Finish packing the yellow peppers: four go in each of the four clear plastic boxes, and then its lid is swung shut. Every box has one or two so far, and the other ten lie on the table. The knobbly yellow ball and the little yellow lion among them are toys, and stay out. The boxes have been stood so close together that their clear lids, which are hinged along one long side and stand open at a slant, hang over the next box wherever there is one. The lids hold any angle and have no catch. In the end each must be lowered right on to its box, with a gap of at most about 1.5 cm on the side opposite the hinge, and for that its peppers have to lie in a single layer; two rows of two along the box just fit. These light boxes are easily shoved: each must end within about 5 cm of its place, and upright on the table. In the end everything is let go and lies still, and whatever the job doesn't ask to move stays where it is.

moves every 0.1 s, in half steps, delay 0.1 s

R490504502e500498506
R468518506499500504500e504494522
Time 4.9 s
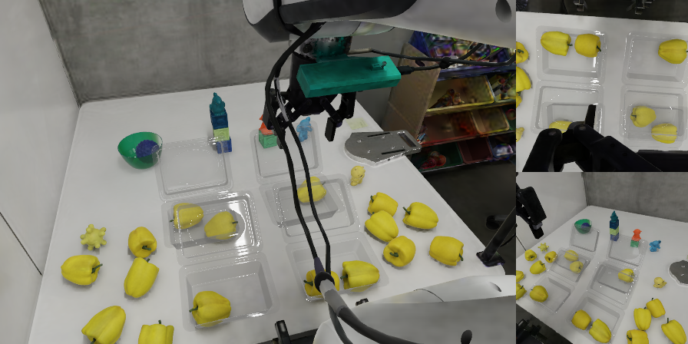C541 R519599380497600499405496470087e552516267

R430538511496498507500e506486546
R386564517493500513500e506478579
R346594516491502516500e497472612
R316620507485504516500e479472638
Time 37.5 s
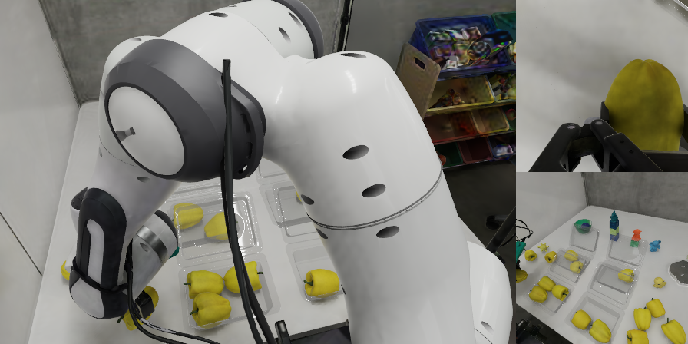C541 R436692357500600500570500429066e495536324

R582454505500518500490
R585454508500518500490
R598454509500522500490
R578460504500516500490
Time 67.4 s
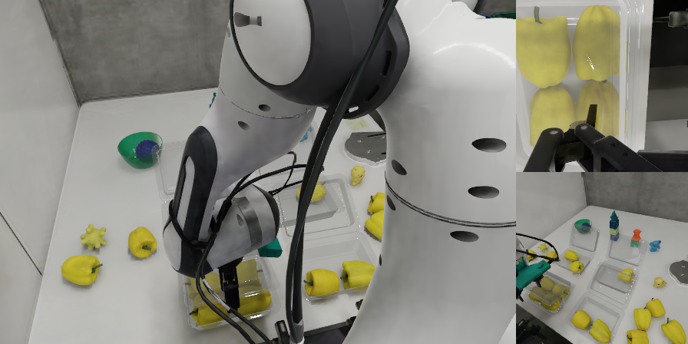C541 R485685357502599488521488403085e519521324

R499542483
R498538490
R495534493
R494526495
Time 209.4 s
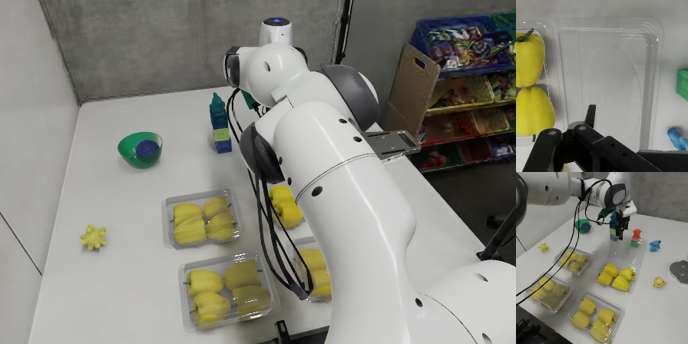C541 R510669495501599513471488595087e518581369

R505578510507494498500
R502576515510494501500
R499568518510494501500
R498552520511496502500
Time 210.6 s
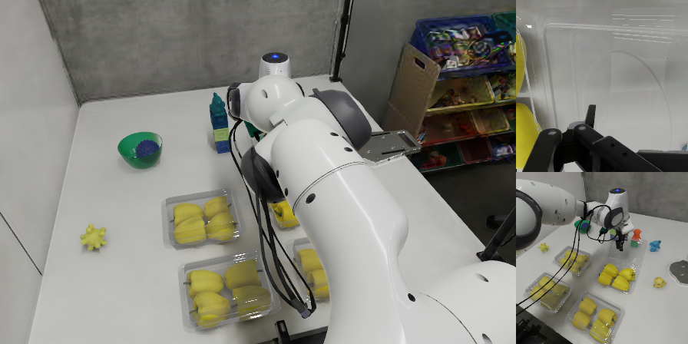C541 R511688496503598518470484594087e518591370

R503492481492496503500
R503486481490494505500
R505480477489494509500
R506474479488494510500
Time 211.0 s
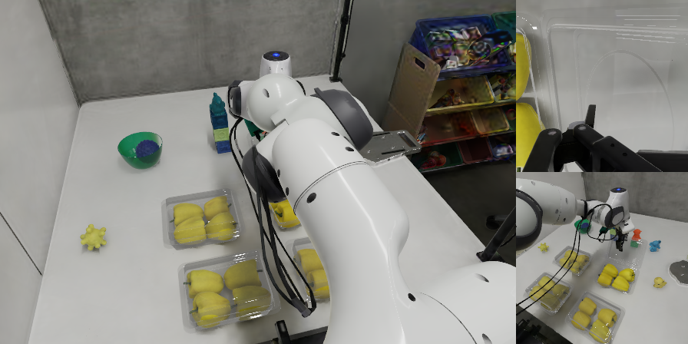C541 R512688494502599514470487594087e519590370

R505472477489494512500
R501472479491496510500
R496472478492496509500
R493474475492496506500
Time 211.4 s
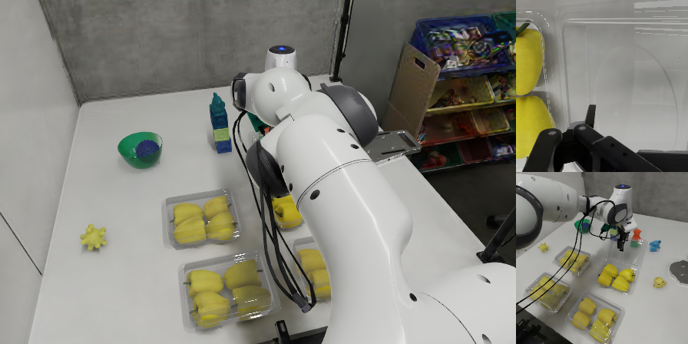C541 R514685493501600510470491595087e520588370

R495474473492496506500
R497476473493496505500
R500476470492496503500
R503476467492496503500
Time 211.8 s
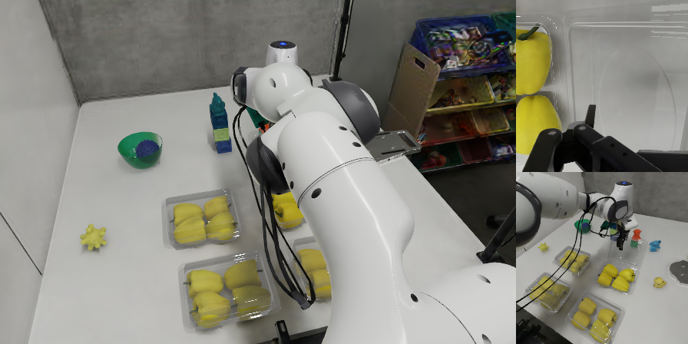C541 R514682491500600507470493595087e520586370

R504476466492496500500
R506476464492496500500
R506476462490496499500
R508474459490496499500
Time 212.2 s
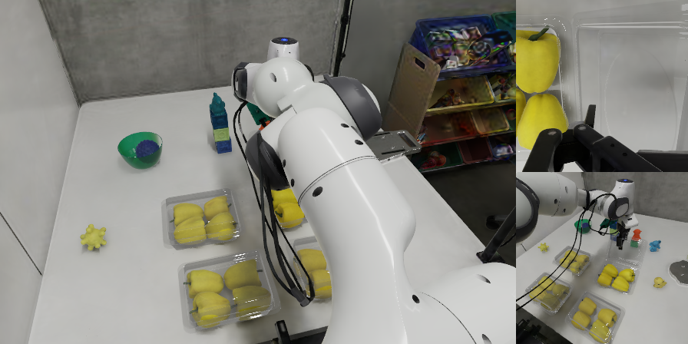C541 R514680489499600504470496595087e520584370

R510474457490496499500
R509474454489496498500
R512474451489496498500
R513474447487496496500
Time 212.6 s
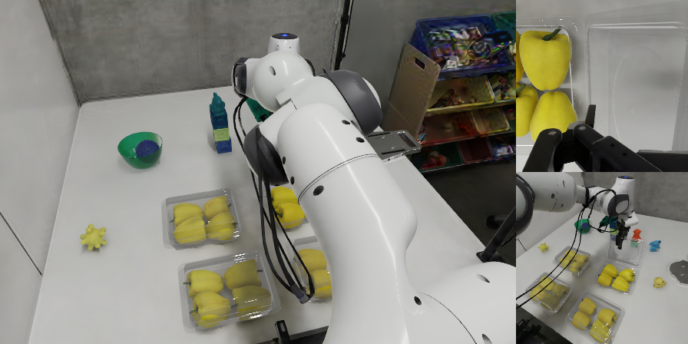C541 R515677486501600500470500595087e519581369

R513474444487496496500
R516472438484496496500
R516470436484496496500
R520470426481496497500
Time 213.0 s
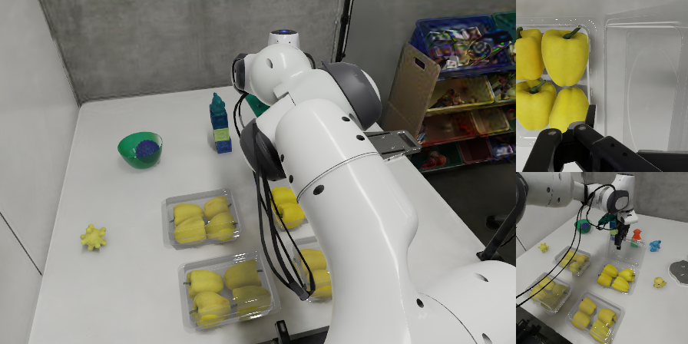C541 R517675480503600493470507595087e518577368

R522470420480496495500
R525470411479496497500
R524470406479496497500
R523474407483496498500
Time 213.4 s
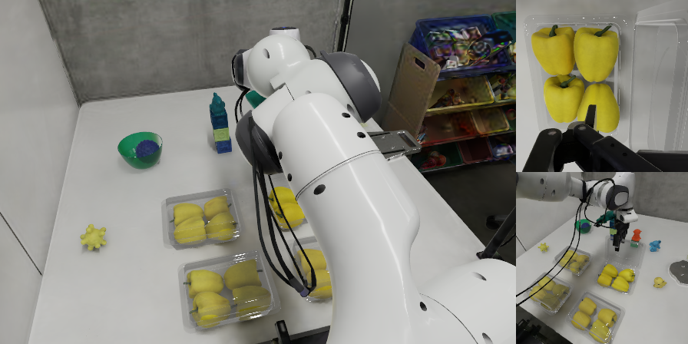C541 R521672471507598484470517594087e516571366

R520478410489496500500
R520482410493496502500
R523486407496496504500
R529496401502496504500
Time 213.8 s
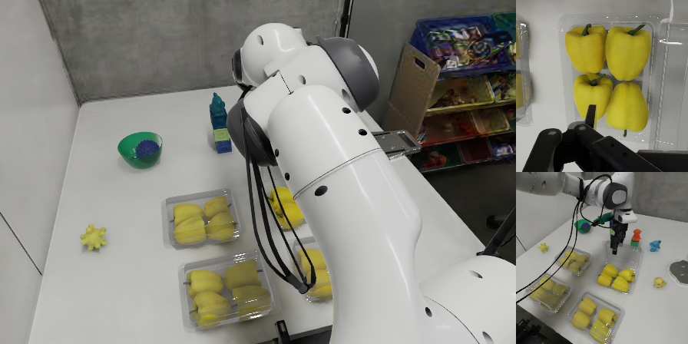C541 R524670463508597479471522593087e513565363

R532504394506496505500
R534518387509496508500
R532530383512496508500
R525528396510498509500
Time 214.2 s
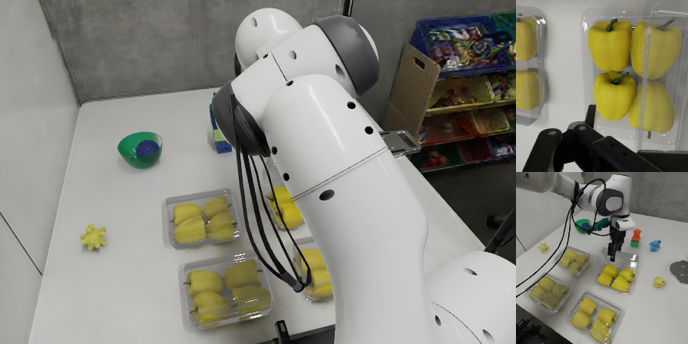C541 R529673452509598482470520593087e510556357

R522538403512498511500
R520548410512498511500
R517544423512498511500
R511550432510498509500
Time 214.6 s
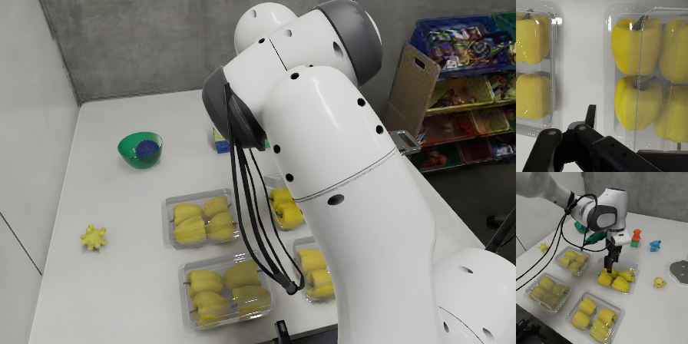C541 R534682441507599486470516594087e509551353

R506548443510498509500
R504546452509498508500
R503532462507498507500
R503528470506498505500
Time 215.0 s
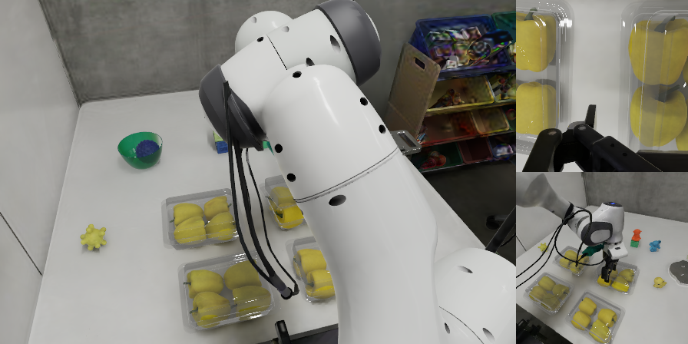C541 R535688436505599487470514594087e508551353

R503526479506498505500
R505526483507498504500
R506526484507498504500
R508520486506498503500
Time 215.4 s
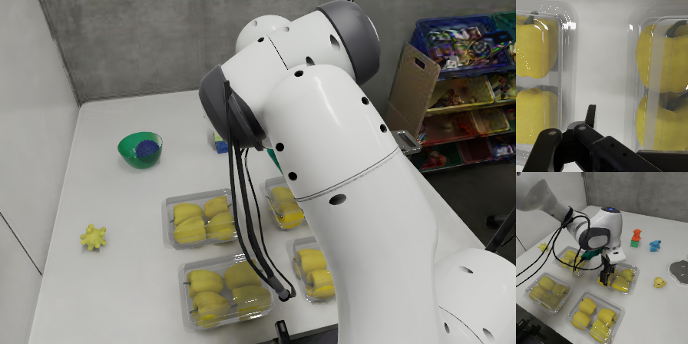C541 R534691434505599488469513594087e508551353

R507520487506498503500
R508520488506498503500
R508524488506498503500
R508524488
